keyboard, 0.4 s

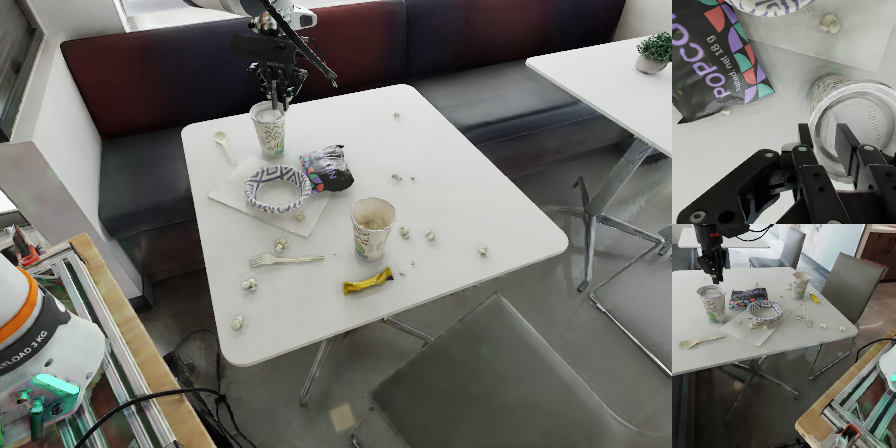R -128 472 800, -2 100 -2, -97 -1 23, 24. Camera 624, 1 75 66, 100 -1 0

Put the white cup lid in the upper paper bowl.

> f10
